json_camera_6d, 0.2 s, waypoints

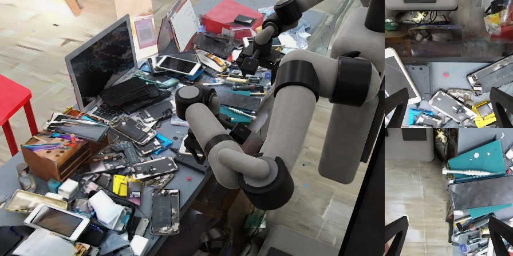R 205 -156 1476, -1 77 64, -88 -31 36, 89. L 42 57 1243, 3 77 64, -48 58 -66, 89. Camera 1002, 0 -76 -65
{"right": {"position": [0.205, -0.156, 1.476], "rotation": [-0.473, 0.562, -0.679, -0.881, -0.306, 0.361], "gripper": 0.089}, "left": {"position": [0.042, 0.057, 1.243], "rotation": [0.877, 0.287, -0.386, -0.479, 0.576, -0.662], "gripper": 0.089}}

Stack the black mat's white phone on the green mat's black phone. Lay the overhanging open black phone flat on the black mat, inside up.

{"right": {"position": [0.203, -0.153, 1.475], "rotation": [-0.441, 0.579, -0.685, -0.897, -0.290, 0.333], "gripper": 0.089}, "left": {"position": [0.039, 0.060, 1.243], "rotation": [0.898, 0.260, -0.355, -0.439, 0.588, -0.679], "gripper": 0.089}}
